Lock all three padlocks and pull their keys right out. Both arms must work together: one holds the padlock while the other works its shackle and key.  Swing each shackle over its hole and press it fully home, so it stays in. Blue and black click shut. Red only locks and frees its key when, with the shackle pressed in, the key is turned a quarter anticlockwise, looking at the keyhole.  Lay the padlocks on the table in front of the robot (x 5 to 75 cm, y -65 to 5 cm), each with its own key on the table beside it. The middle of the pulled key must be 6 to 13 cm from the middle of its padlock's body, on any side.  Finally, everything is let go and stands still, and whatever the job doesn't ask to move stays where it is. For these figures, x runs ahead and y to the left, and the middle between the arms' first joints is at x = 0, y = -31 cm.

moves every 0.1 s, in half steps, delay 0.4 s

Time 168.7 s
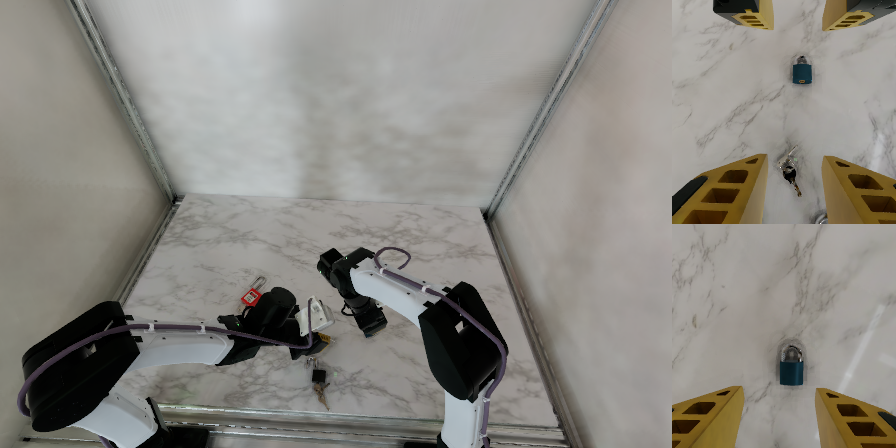C546 R527686347534593512535500406044 L498686337574562527535500406033

R457486456498466508500 L413472547507456490500
R440494441496462508500 L413474545507456488500
R434502436496462508500 L414478539507458488500
R428510436497462510500 L424476537509458483500
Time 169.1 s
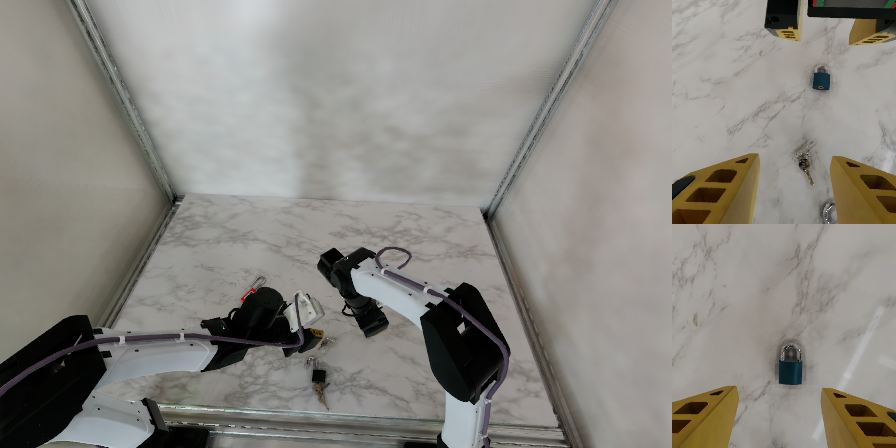C546 R527685347533594513538500408051 L491679340572557540547502412041

R426514434497464512500 L434474536511458481500
R428516440497468514500 L444476531511460481500
R426518438499466514500 L459480524509470485500
R424520436499466514500 L475480518509478487500
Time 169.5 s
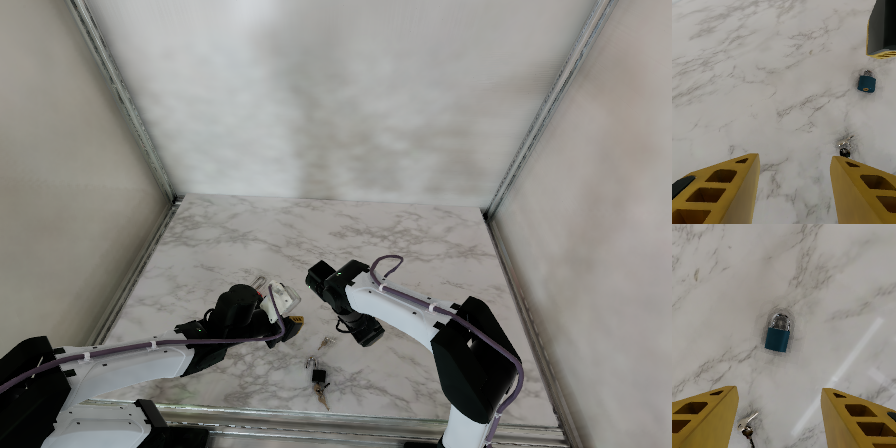C546 R520682339530594519555499416051 L479676346565553554563502422041

R428520438499468514500 L485482511507484490500
R428522442499468514500 L486486507506488492500
R437522448499472512500 L488488505506488492500
R441520451499474512500 L488488505506490492500
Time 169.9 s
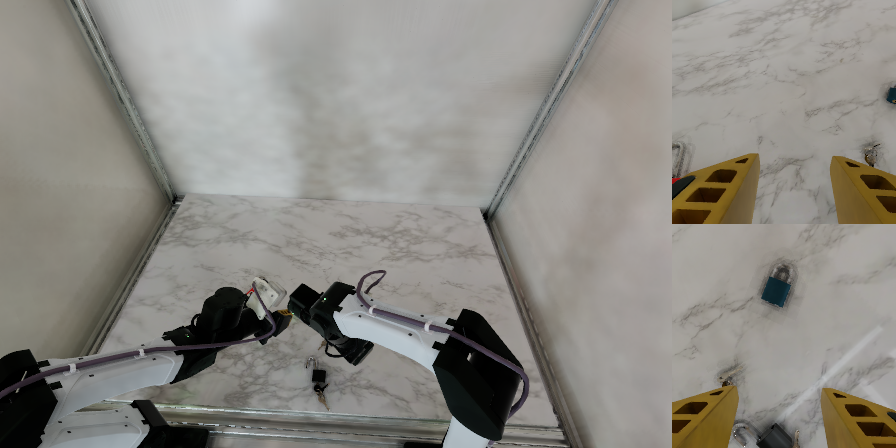C546 R512684329525594523569500428051 L472675350559549564573501431041

R445520457499478512500 L490490505504492494500
R458518466499484510500 L496492504504494496500
R462520472498482508500 L498494502
R468522474498482508500
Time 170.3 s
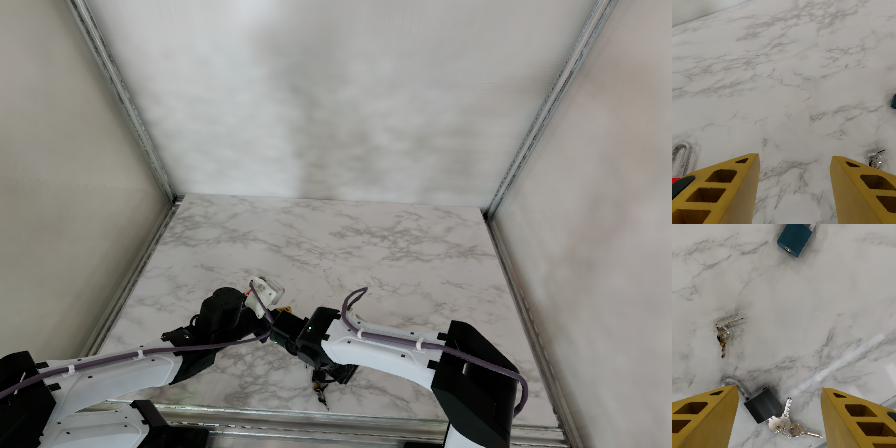C546 R504686321519594527580501440051 L471674350558547566575501434041

R471524476498482506500
R471522478498482506500
R469520480498482508500
R471522480498482508500
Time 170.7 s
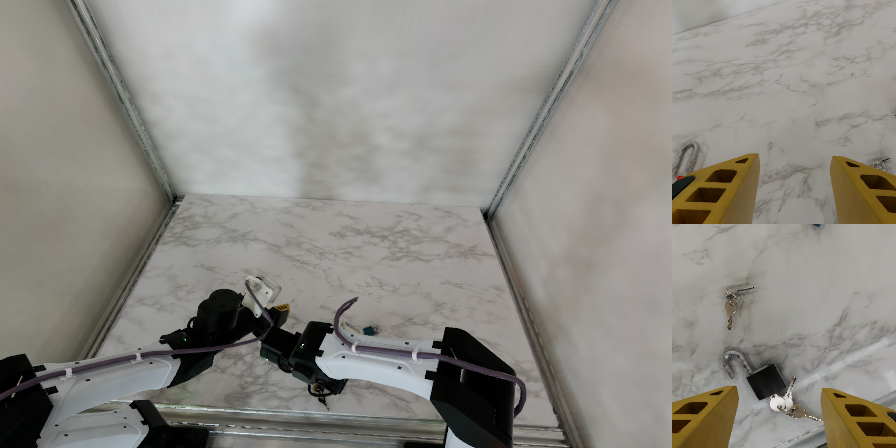C546 R499687317515594530585504447051 L470672351557544569577500437041

R473522480498482506500
R473516484502440496500
R475512487503398486500
R479508491503410488500
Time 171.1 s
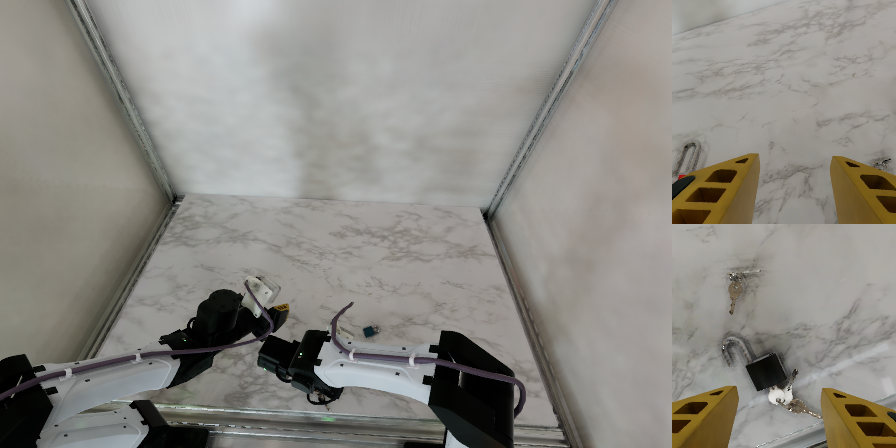C546 R498689315512594531588504453051 L470672351556544570578500437041

R476498497504440498500
R472496500504468504500
R476500499504482506500
R480502497502488506500
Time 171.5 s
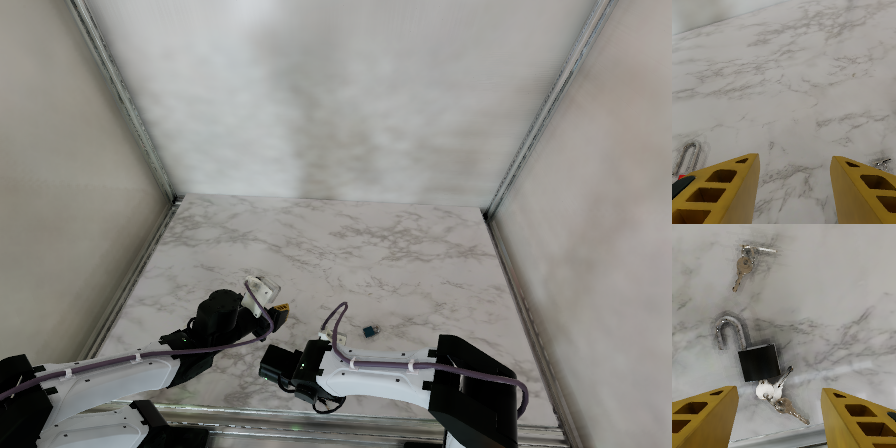C546 R498692313509594532598498479051 L470672351557544570578500437041

R482502497502492506500
R486500497502496506500
R490500497
R494500498
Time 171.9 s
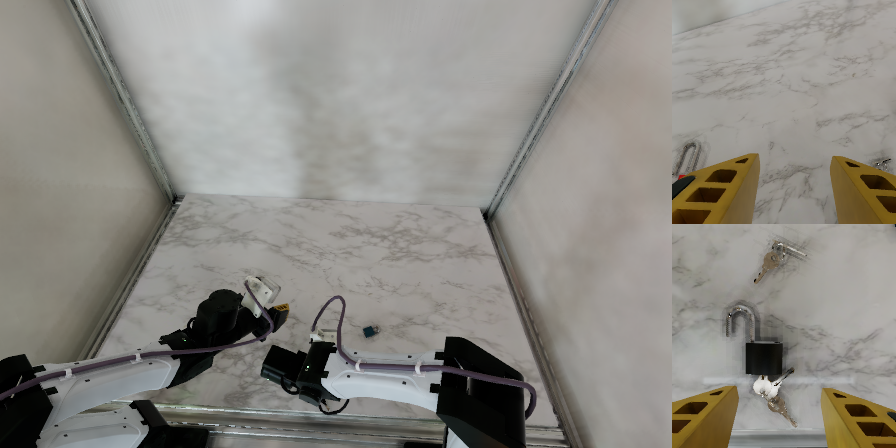C546 R496692313505594534600496496051 L470672351557544570578500437041

hold
hold
hold
hold
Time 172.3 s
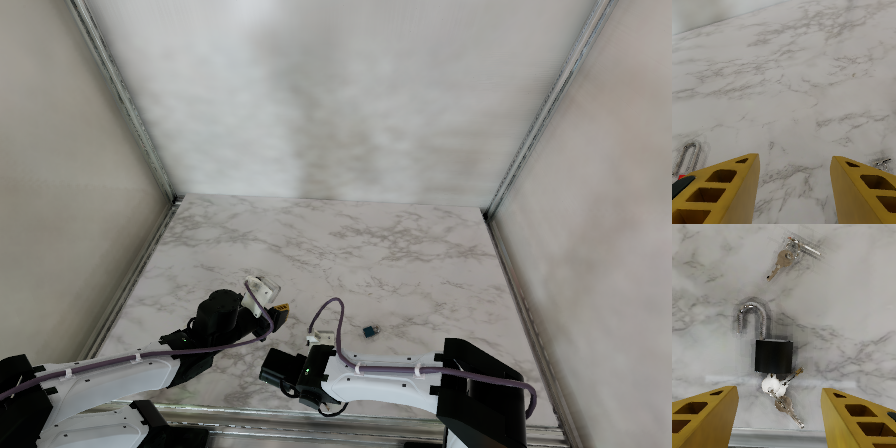C546 R495692313502594535600498499051 L470672351556544570578500437041

R498516506
R497530510500504500500
R495540512
R497544514498506498500
R497548514498506496500
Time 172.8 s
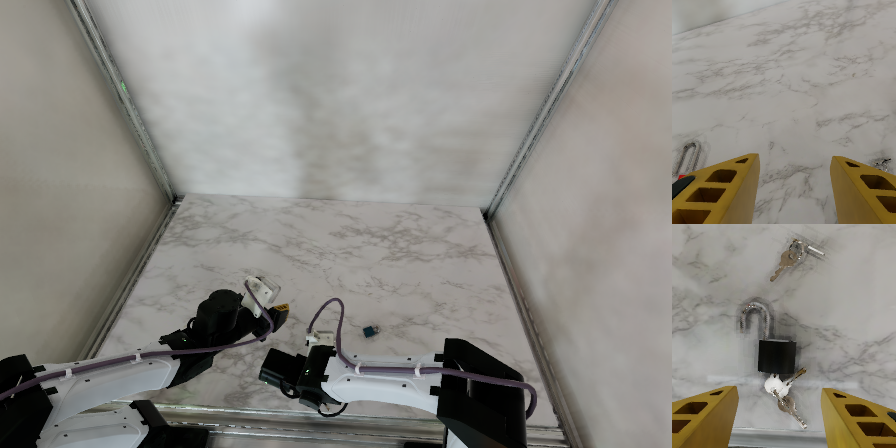C546 R494692313502594535600499499051 L470672351556544570578500437041

R501542512498506494500
R503538512498508496500
R507536514498508496500
R509540514498510494500
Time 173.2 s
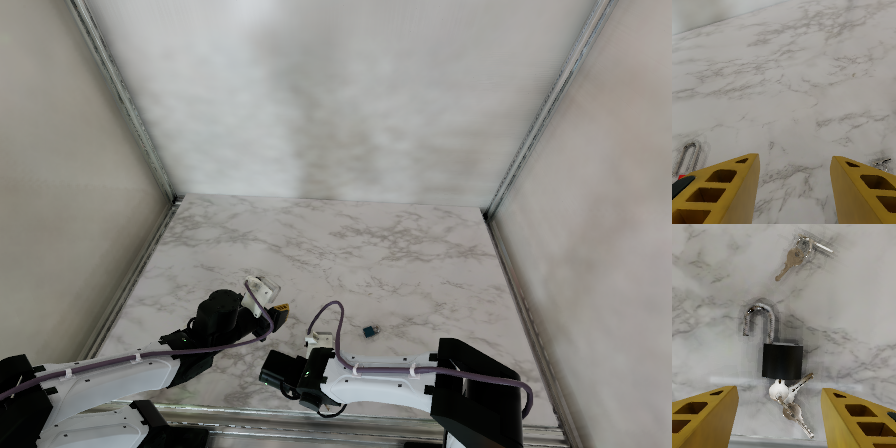C546 R493695313500594535600500499051 L470672351556544570578500437041

R509542514498512494500
R509538512498510494500
R509530510498510494500
R511524509498508494500
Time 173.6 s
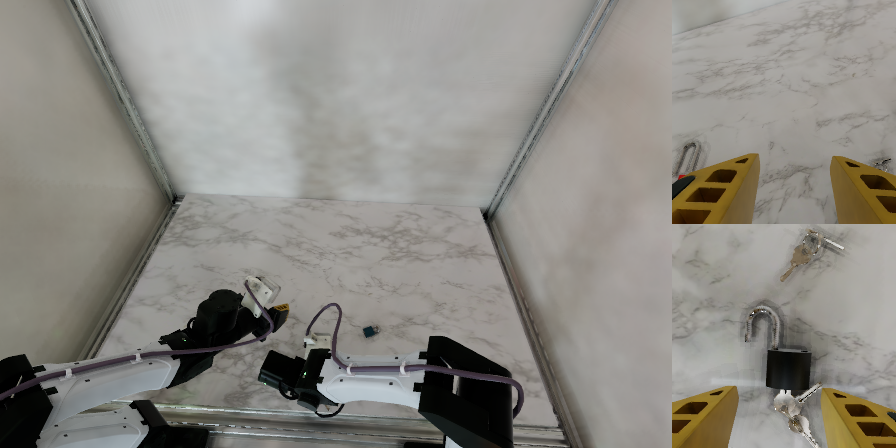C546 R492697314500593536600501499051 L470672351556544570578500437041

R510524507498508494500
R510522507498506494500
R510522507498506494500
R510518507498506496500
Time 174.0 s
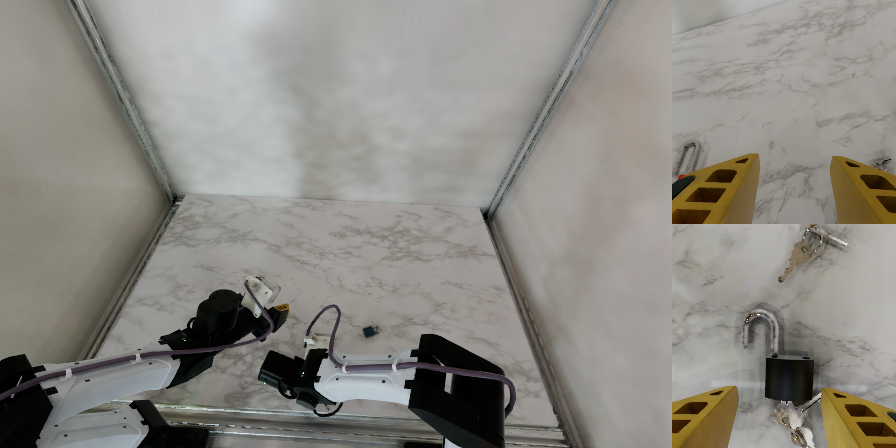C546 R492699315500593536600501497051 L470672351556544570578500437041

R504510504
R502504502
hold
hold
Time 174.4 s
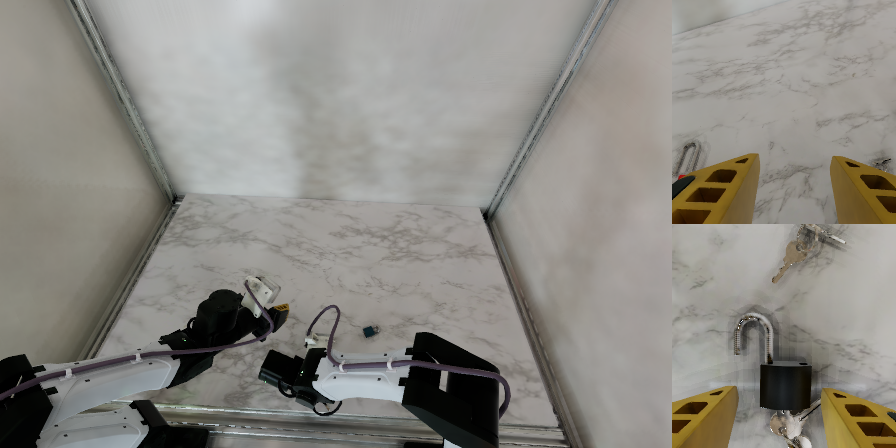C546 R492701316503594535600499495051 L470672351556544570578500437041

hold
R502502498500500498460
R502502498500500498460
R502502498500500498468
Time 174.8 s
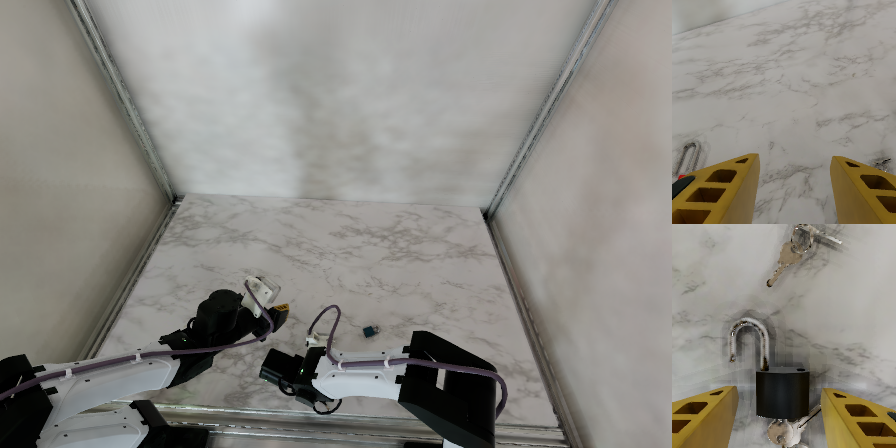C546 R493702316503594535600499493051 L470672351556544570578500437041

R502502498500498498469
R502500498500498498469
R502500498500498498469
R504480504
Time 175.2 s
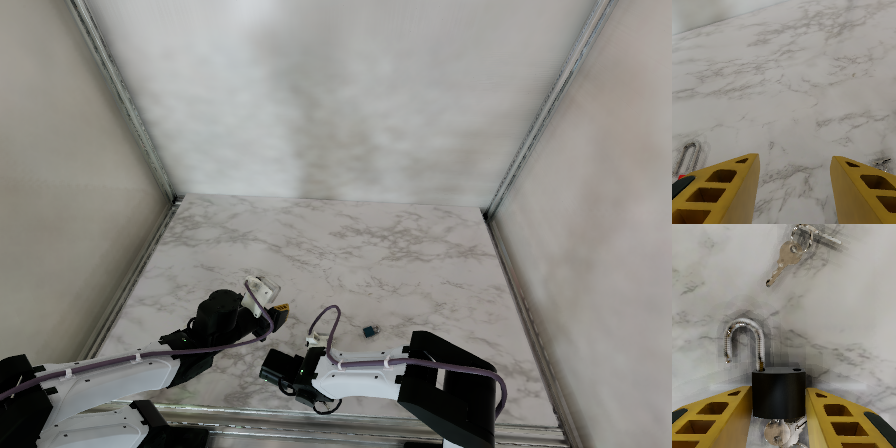C546 R493702316503594535600499493032 L470672351556544570578500437041

R509460512
R518444531494486502490
R527426550490474505490
R519422551489468511490
R513426549489458515490
R511434547485450517490
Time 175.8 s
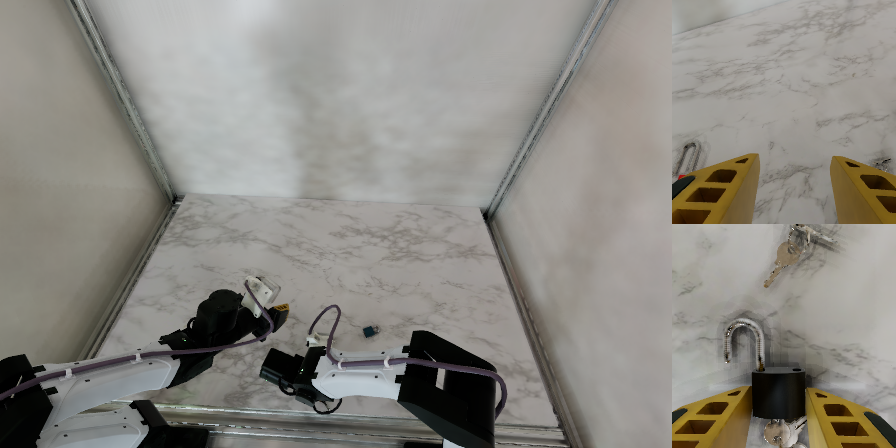C546 R494702317504594534600498493032 L470672351556544570578500437041

R504444540487452517490
R507442550489450521490
R501438554489444523490
R493438551493448524490
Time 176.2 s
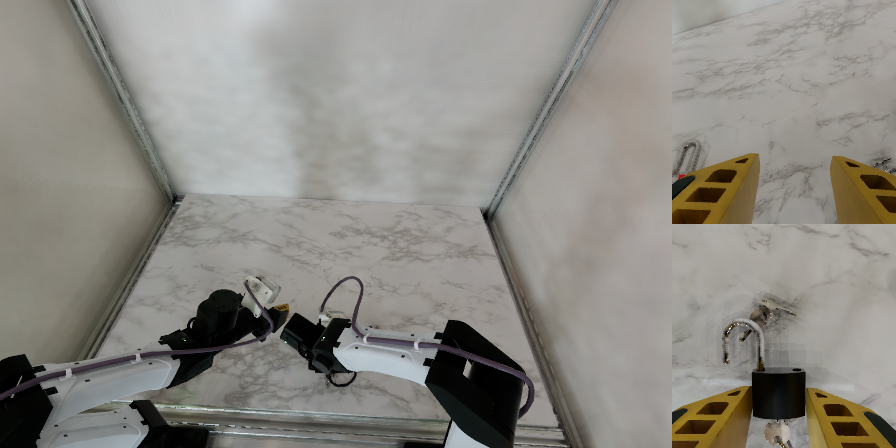C546 R501696327501595530600498501032 L470672351556544570578500437041

R496436560496448528490
R497442558496442528490
R493448549496446528490
R499456556496446528490 L500500500476490469500
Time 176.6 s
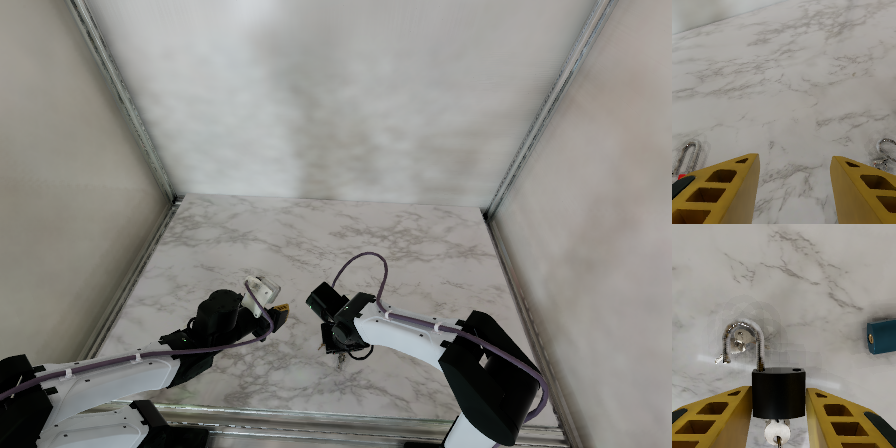C546 R507693336494597522598502517032 L470672351556544570578500437041

R499464556494442526490 L500500500454478441500
R497466548494448526490 L502500500448476431500
R501462554498448528490 L520496505456484438500
R501460554498444532490 L543490509471492448500
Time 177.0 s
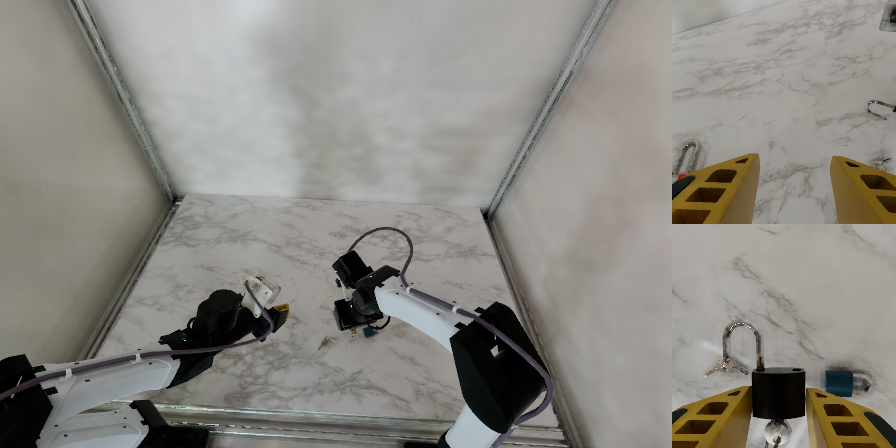C546 R512688347483597518594510534032 L470672351557544569578499437041

R497462548500450532490 L549488513482498459500
R497464542500450534490 L565488518486502461500
R492464529500448534490 L587480519490504461500
R483464521500450534490 L589474521494506462500
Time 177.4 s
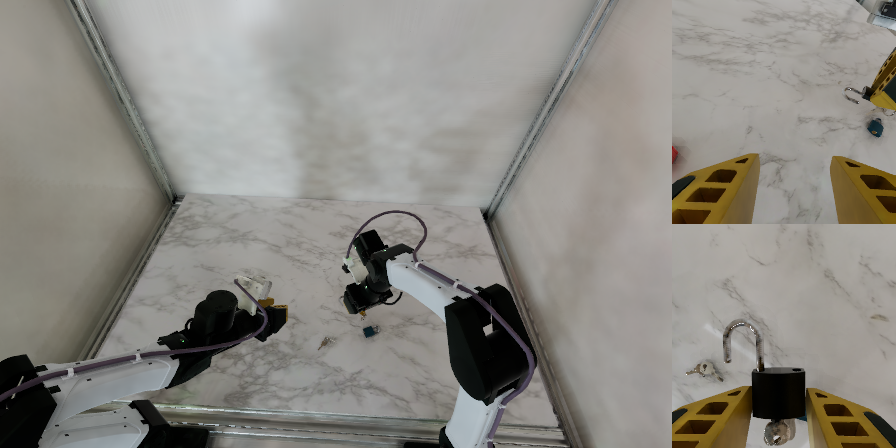C546 R517687357474596510585518550032 L470675350561545565579467448041

R481464509514428533490 L598462528496504460500
R474464494528402534490 L602456534495504456500
R469464488532402534490 L596460532496504460500
R469464490536400536490 L590464529494504462500
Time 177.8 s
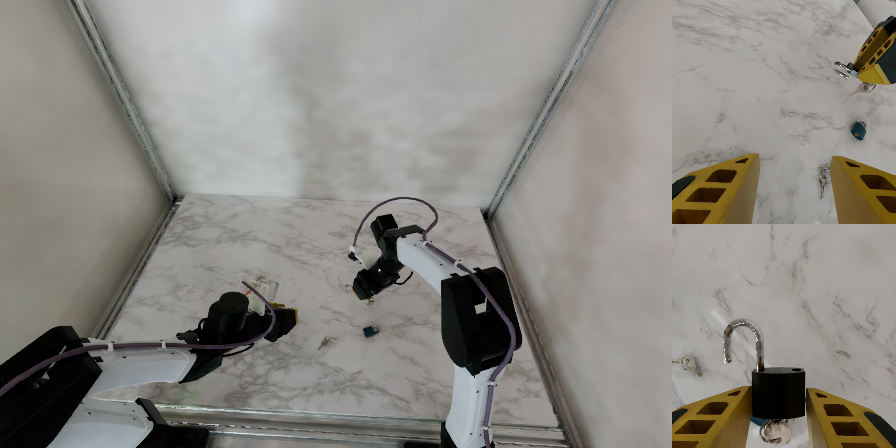C546 R522687366466594503573525564032 L477681349566547559575452454041

R472464494536406536490 L580466527496504464500
R474464496534414536490 L576470528496504468500
R474462496530424534490 L568474524496504470500
R474462494522442531490 L553472519499504476500
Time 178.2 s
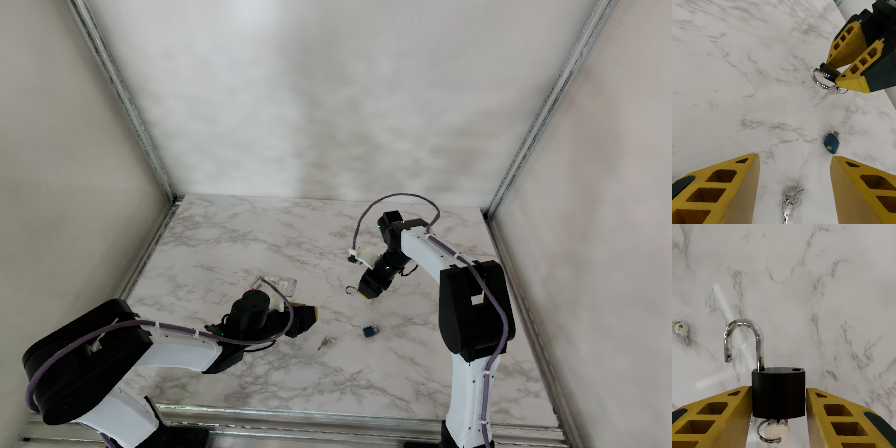C546 R522687367459591496541523588032 L490682351573542555567440456041

R472462494522446533490 L549472519499504476500
R473464492522448533490 L545474517499504478500
R476464493522450533490 L543478519497504478500
R476464493522452533490 L541480518497506478500
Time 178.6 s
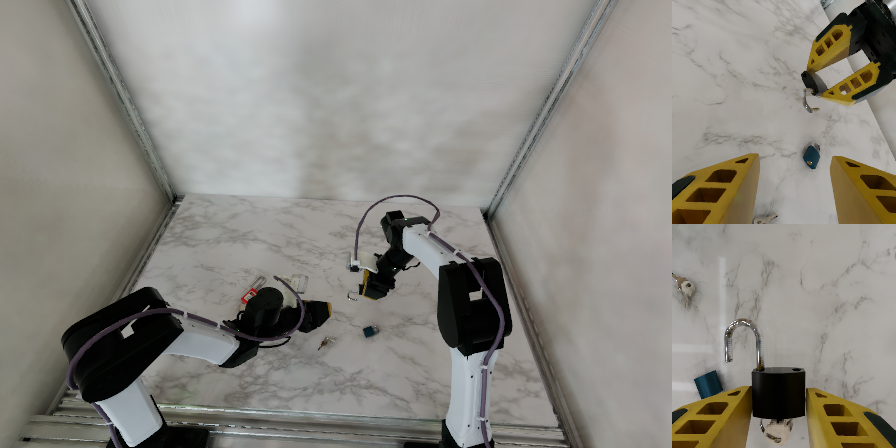C546 R522687367454589492503511599032 L498682353577537552561432459041

R474464496520454533490 L539480518497506478500
R474462494520454531490 L539482518497506480500
R474462494516458531490 L535480518499504480500
R476462493510470527490 L529480516501504484500
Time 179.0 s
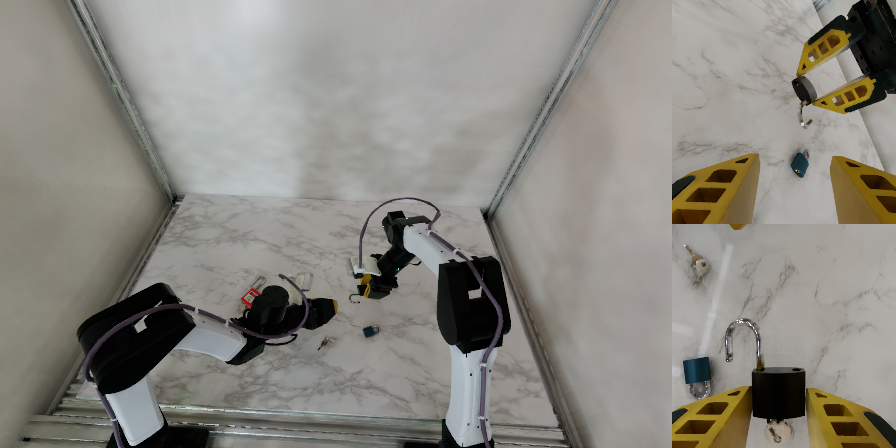C546 R522687367452587490479500598032 L502681354579535550557427461041

R477464491504482526490 L523480515503502486500
R477464491501490522490 L521480513503502488500
R477464491499494522490 L519480515505502488500
R477464491497496520490 L519480515505502490500
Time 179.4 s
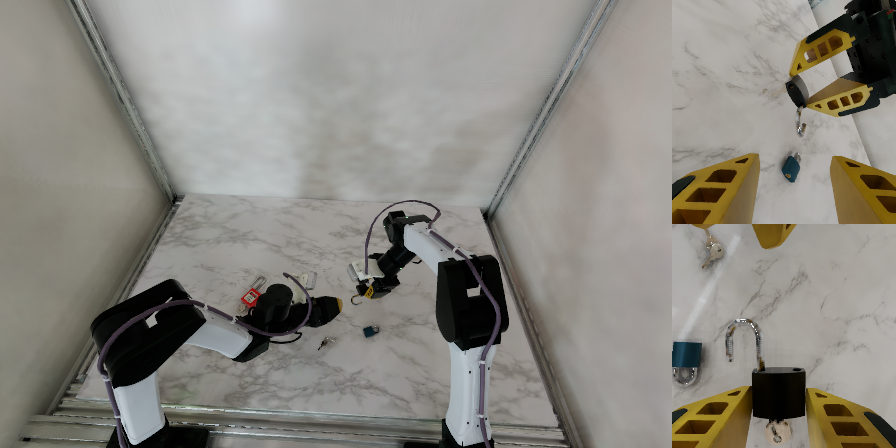C546 R521687367449585488460490591032 L505682355582533547553424463041

R477464491497496520490 L515484511504502492500
R480466493497498518490 L508486508504500494500
R482472495497500516490 L502494504
R486478497499500512490
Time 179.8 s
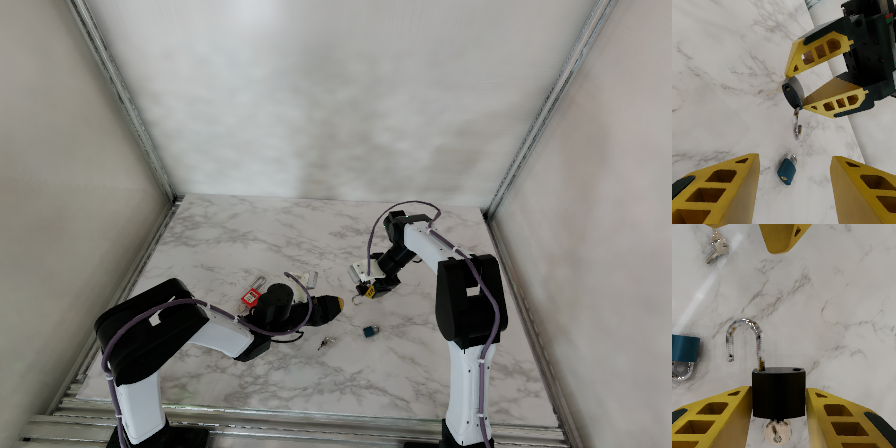C546 R521687367449585487456487589032 L506681356583531547550422463041

R490484499498500508490
R494490500
R498494500
hold
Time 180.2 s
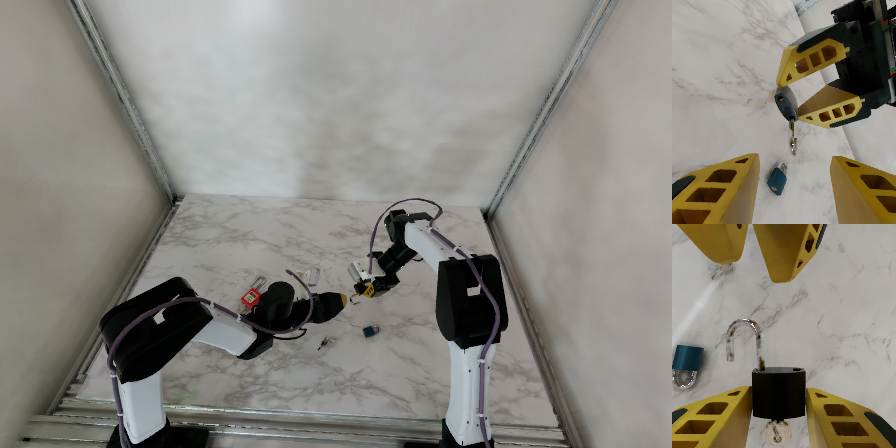C546 R519684366444581485456486589032 L508679357584527547547421461041

hold
hold
R492496500 L498502500479494489500
R482492501 L498502500459490478500
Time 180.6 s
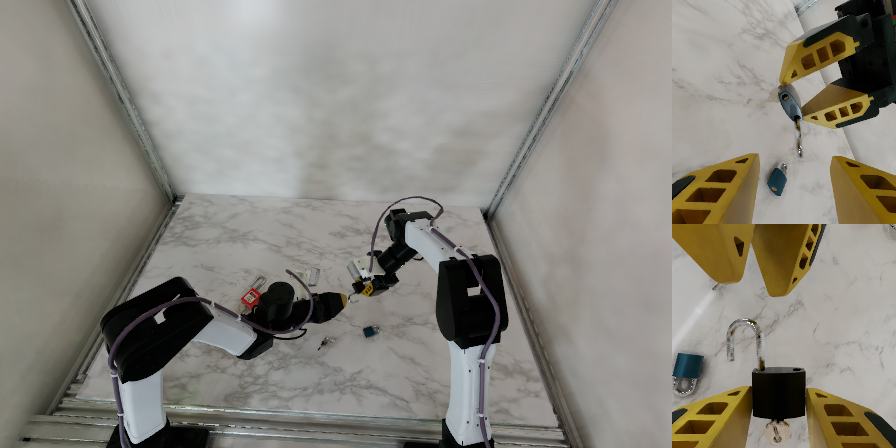C546 R518683366441579485456485589032 L508679357584527547547421461041

R474490496 L498502500463490480500
R470488494 L500502500473494488500
R463488486 L502502498486498495500
R461486484 L500502500492500496500
R463484486
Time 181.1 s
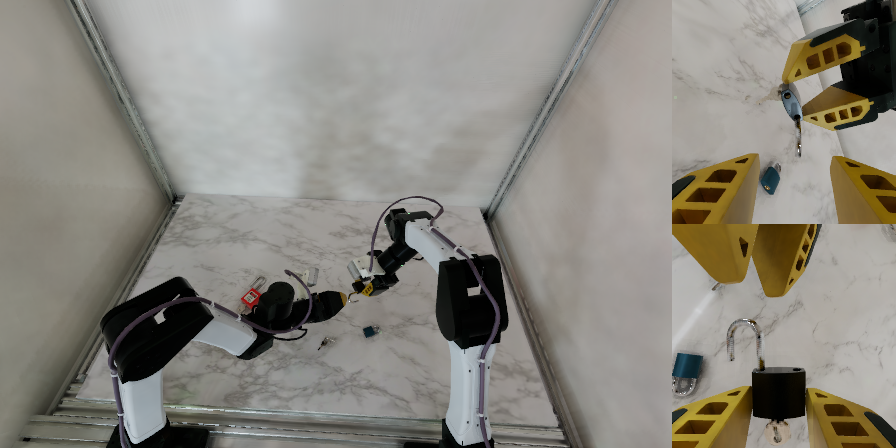C546 R518682367441579485456485589032 L508679357584527547544415470041

R465480486506504500490
R473484492506504502490
R480486499508502502490
R486490505508502502490 L498504502500500502460
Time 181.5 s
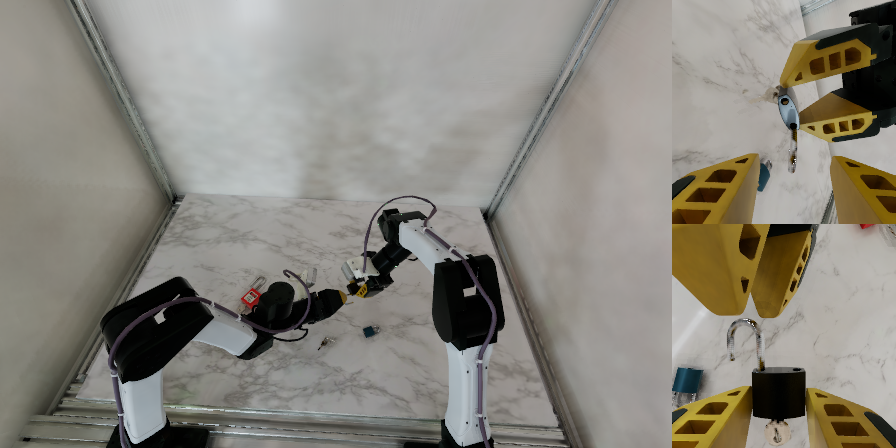C546 R514682365442579483456487589032 L508679356584527546541412477041

R488492505508502502490 L498504500500500502460
R488492505508502502490 L498504502500500502481
R488492505508502502490
R488492505506502500490
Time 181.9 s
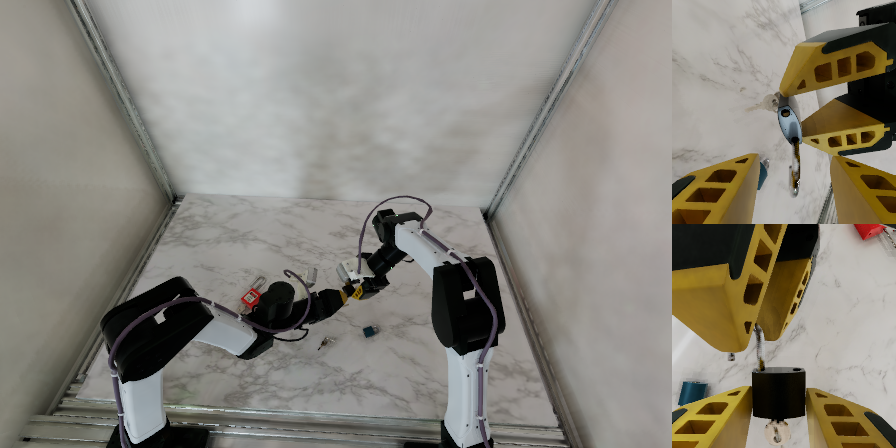C546 R512681363442579482456487589032 L508679356585527545540411478030

R488492507
R492492502 L500504500535510522496
R500490500 L500502498570520540496
R504492498 L502504496602530556496
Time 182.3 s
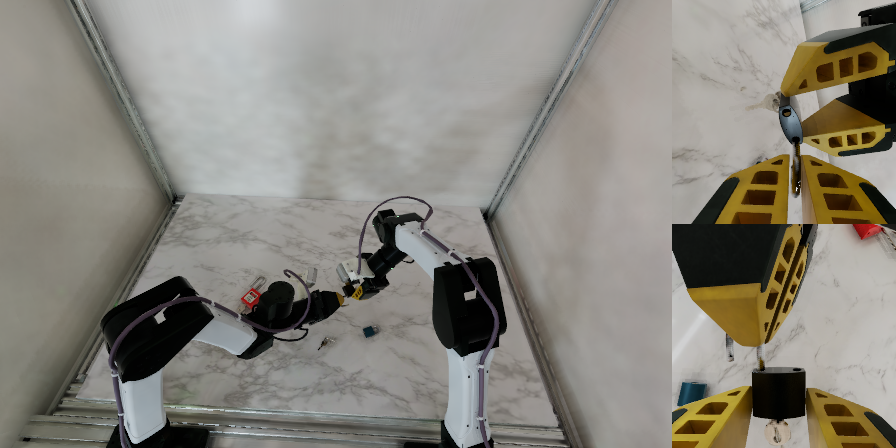C546 R512681363442580484457487589032 L508679356585527545540411478004

R510496493 L500506494618536567496
R509498489 L500508494627538573496
R511500489 L500508492633540576496
R513502487 L500508492635540576496
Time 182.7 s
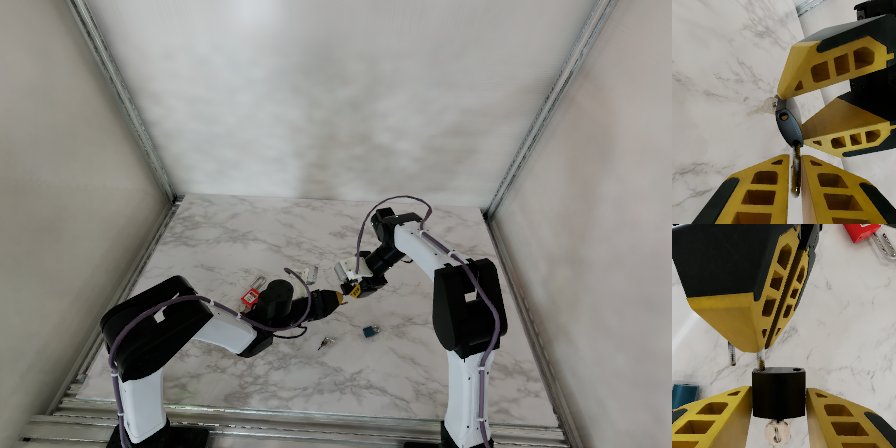C546 R510679364441580486457483589032 L508678358585526546545419463005

R513504487 L502508492635542576496
R513506487 L502508492635542578496
R513508487494500498490 L501508490637542578496
R513508487494500498490 L501508490637542578496
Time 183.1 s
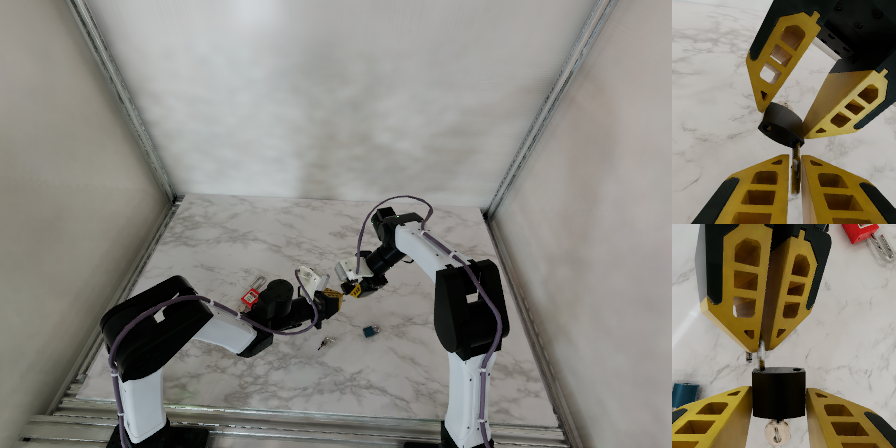C546 R511679363441580487457482588032 L507678358584526547553469421005

R513510485494500498490 L501508490637542578496
R513512487494500498490 L501508490637542578496
R511514487494500498490 L503508490635542576496
R511512487492500498490 L503508488633542576496
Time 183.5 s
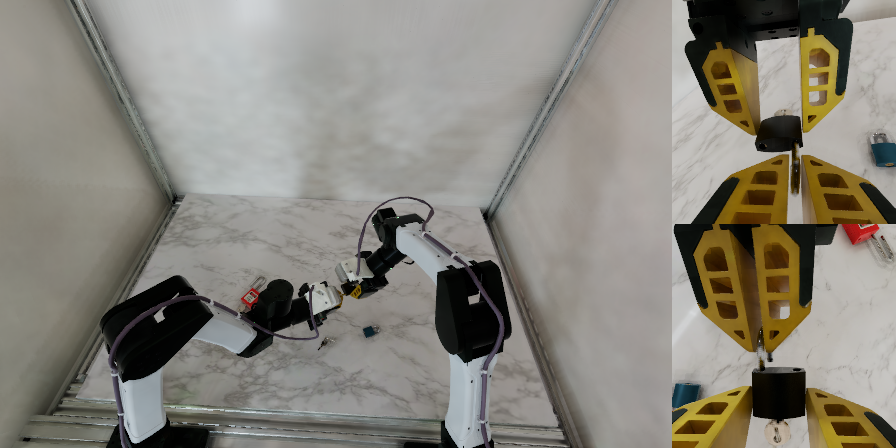C546 R511679363441580488457482588032 L507679358584526547536537415005

R511512489494500498490 L503508488633542576496
R513510489494500498490 L503508488593530555514
R515510487492500498490 L503508486558522535506
R519512485490500497490 L505508484525514519500
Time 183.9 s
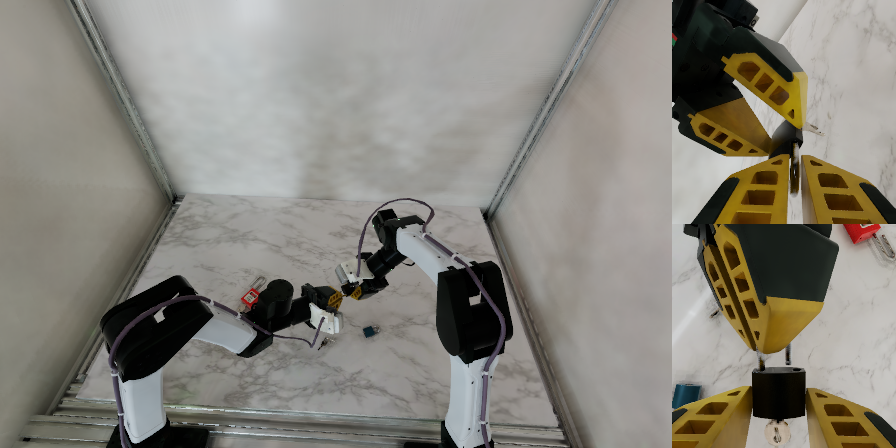C546 R511679362441580488457481588032 L507679358584526548500588452005

R523512487490500497490 L505508484500506504500
R523512487490500497490 L505508484494504500500
R521512487490500497490 L505508484494504500500
R517512485490498497490 L505508484494504500500
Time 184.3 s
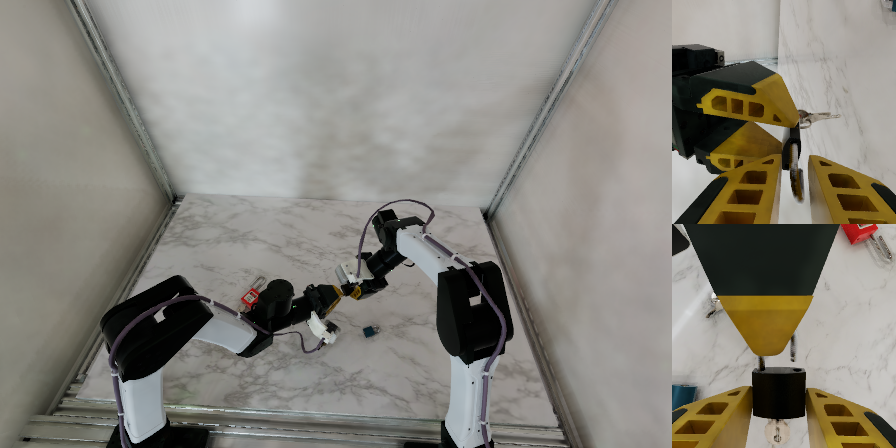C546 R511680363440579489457480588032 L507678359583526549474596493012

R517512485490498497490 L505508484494504500500
R517512485490498497490 L505508484494504500500
R519512485490498497490 L505508484494504500500
R517510487492498496490 L503508486494502500500
R514510493494500498490 L501508488
R508510496 L500508492
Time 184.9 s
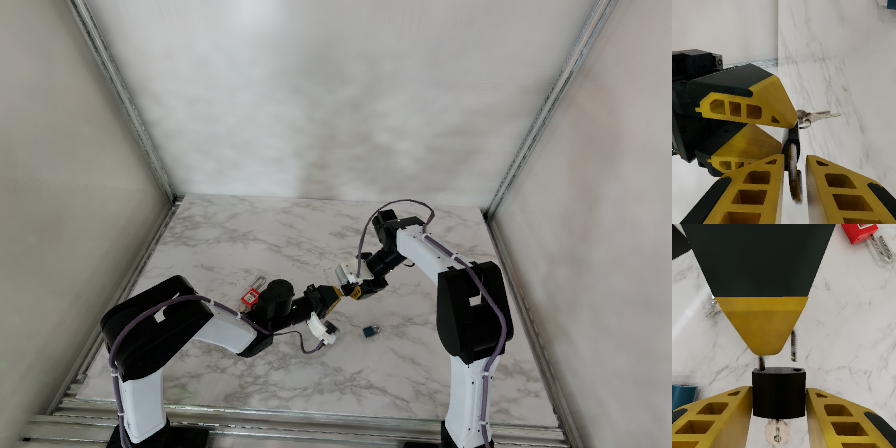C546 R511680363440580489457480588032 L507679359583526548473596495011

R504510498 L498506496
R502510498 L496506496
R502508500 L496506498
R502508500 L496504498
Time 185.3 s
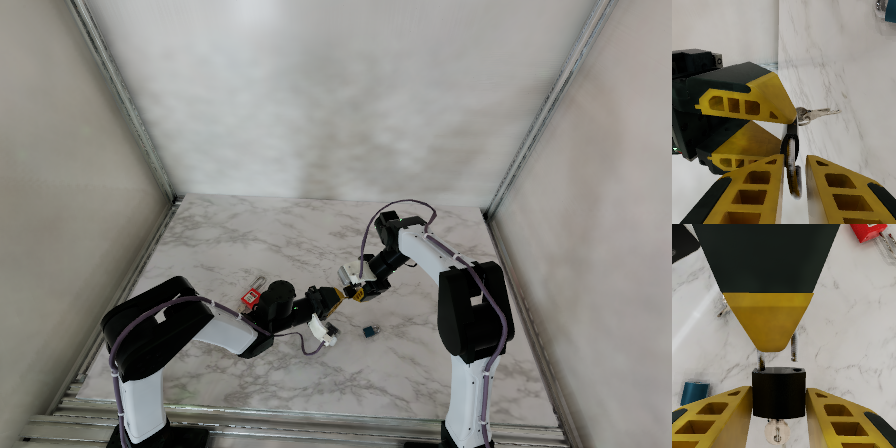C546 R512680361441580486457483589032 L508679358584526547473596494011

R500508500 L496504498
R500506500 L496504498
R500506502 L496504498
R500504502 L496502500
R500504502 L496502500
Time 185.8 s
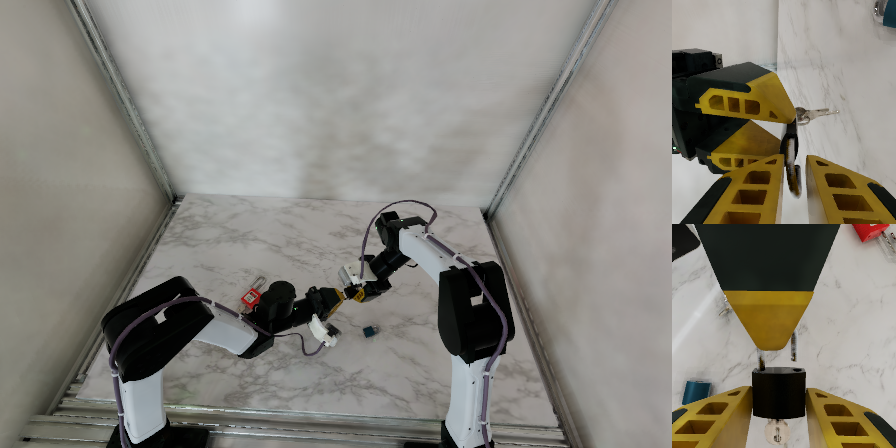C546 R513680361441580486456483588032 L508679357584527547473596493011

hold
hold
hold
hold
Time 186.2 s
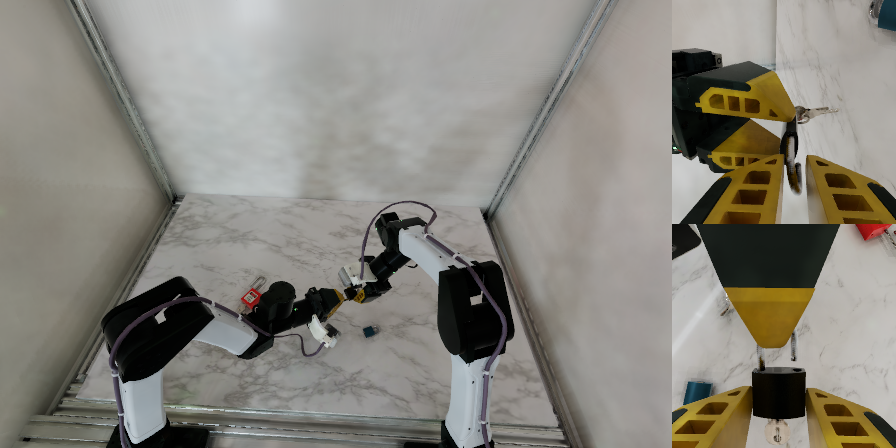C546 R513681361441580485456484589032 L508680357584528546473596493011

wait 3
L498498502502500500489
L498498502500500500489
R500498504 L498502500500500500495
R500496504
R500496504
R490494499500498502490 L506500506500498502496
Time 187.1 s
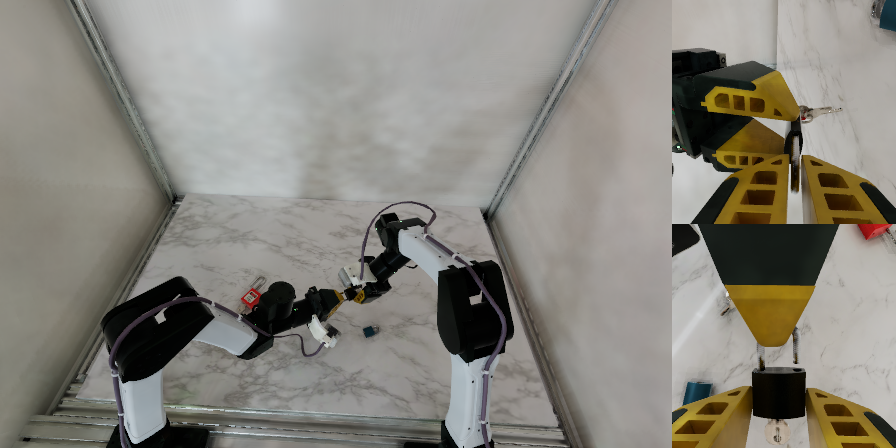C546 R513681360441580485456485589032 L508679357584527546473596493005

R482490493496498506490 L515498509502494502496
R473488488495498510490 L517500509506496506496
R467486484493498514490 L519500511512498507496
R459482480491498519490 L521500513517502509496
R455478477487498523490 L523500515521504511496
R448476473486498527490 L527502516523504513496
R444474469484498529490 L529504516523504513496
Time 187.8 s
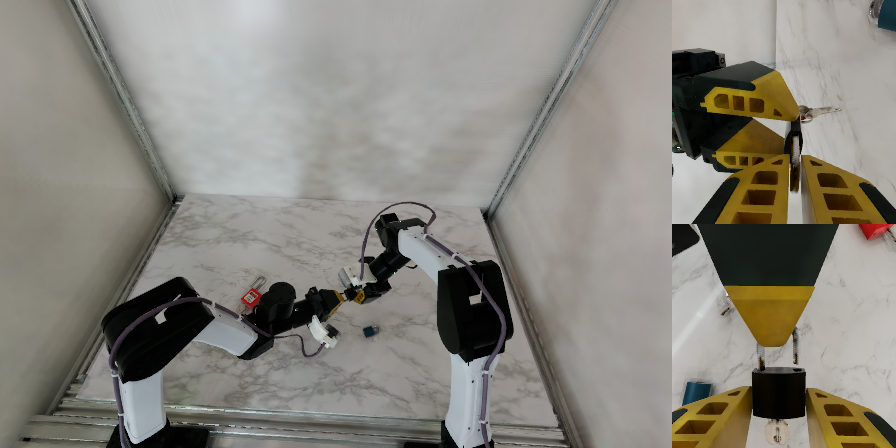C546 R513681360441580485456484588032 L508680357584528547472596493004

R442474467482498529490 L531504516521504509496
R440470464480498531490 L531502514512502503496
R435466460478498533490 L531502516504500498496
R433462458478496533490 L531498514500498494496
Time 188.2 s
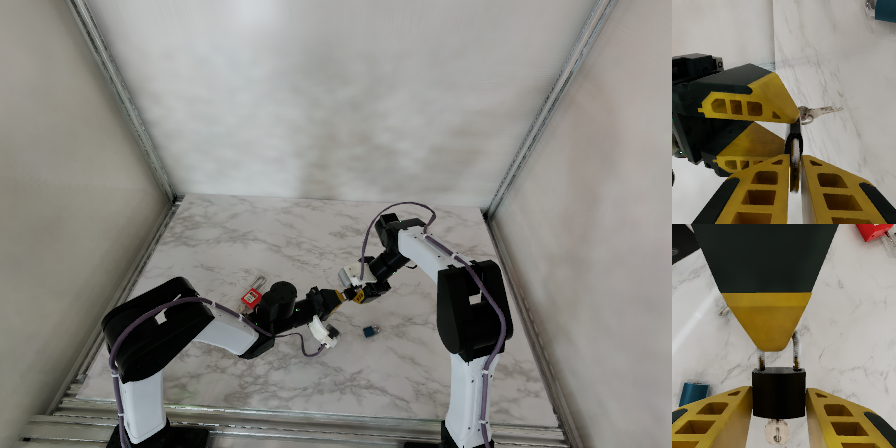C546 R512682361440579485456483588032 L508680358583528548469595498004

R429460456478496535490 L531496514496496492496
R431458456478496535490 L531496514491496488496
R431456458478496535490 L531494514487494485496
R431456458478496535490 L531492514495496490496
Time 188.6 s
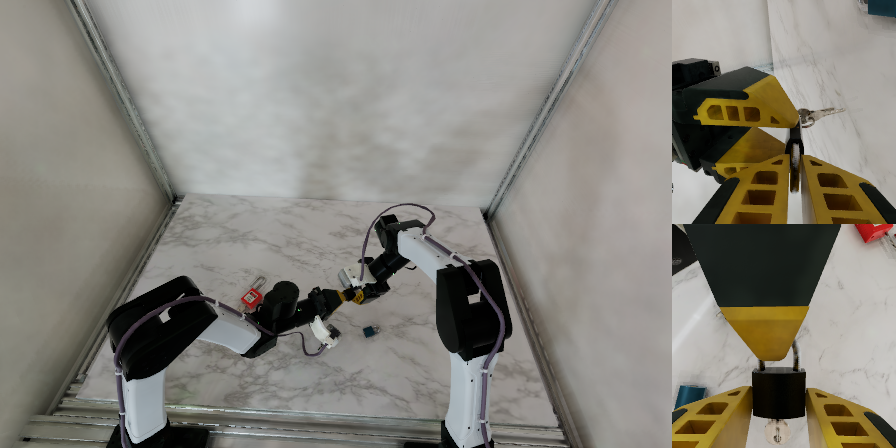C546 R512683361440578485456483588032 L509681358583529548466594500004

R431454458480496535490 L531490516504500496496
R429450458480496535490 L531488516506500496496
R429450458480496535490 L531488516506500496496
R431450458480496535490 L531488516506500496496
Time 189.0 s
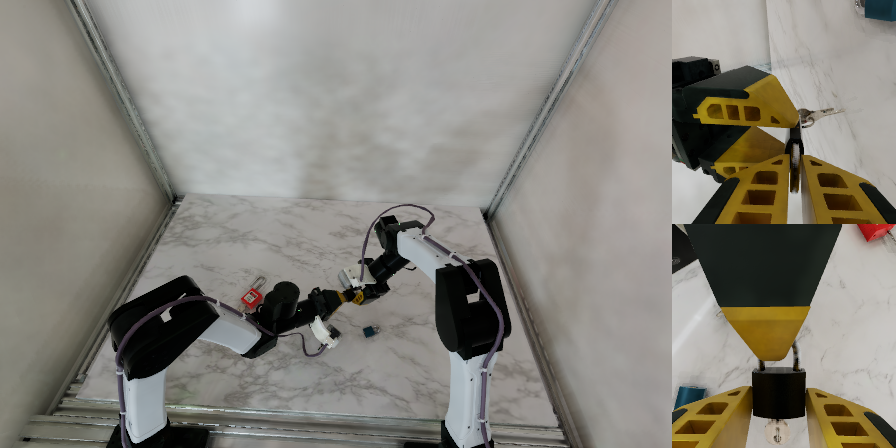C546 R512683361440578484456484588032 L509682358583530548467594498004

R431450458480496535490 L531488516506500494496
R431450458480496535490 L531488516506500496496
R429450458480496535490 L531488516506500496496
R429450458480496535490 L531486516506500494496
R431450458480496535490 L531486516506500494496
R452458471485498525490 L527484512506500496496
R473464482493500514490 L521482509506500496496
R492472494498502504490 L514478505506500496516
R512478505504504494490 L508476502506500496516
R512478505504504494490 L508476500506500496513
R506478502502502494490 L506472500506500494500
R506478502502502494490 L489464491506500494500
R504478500502500494490 L477456483508500492500
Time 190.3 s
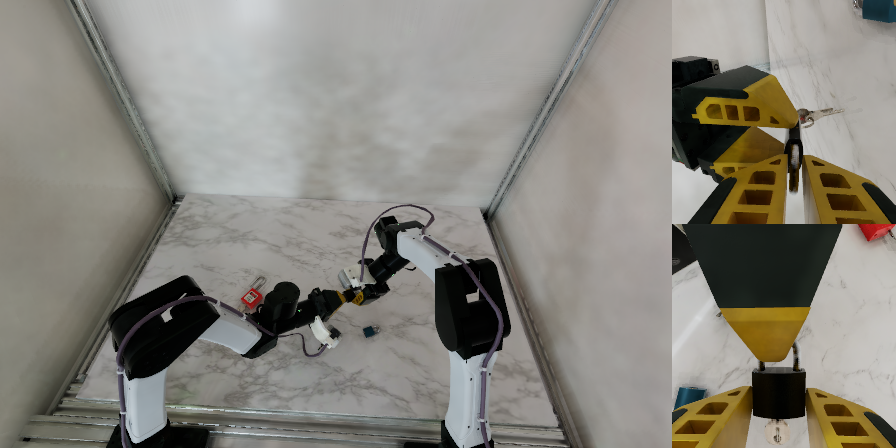C546 R512684361439578484456484588032 L509682358582531548467594497013

R504480500502500494490 L471454480508500492500
R504480500502500494490 L475456485508500492500
R502484500 L490462497508502492500
R502490498 L500462506508502492500
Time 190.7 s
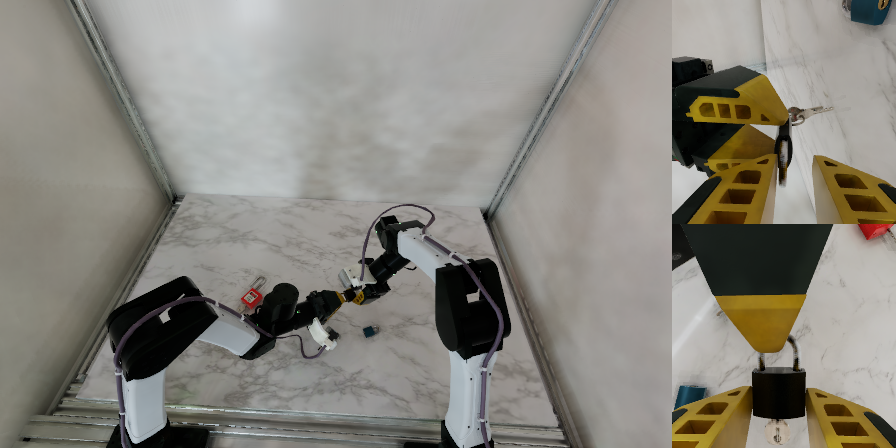C546 R512683361440578484456484589032 L507683356582532548466594496019

R500494498 L507466510508500492500
R500494498479538487490 L507466510508502492500
R498494500457576477490 L507466510508502492500
R498494502440608469490 L509466510508502492500
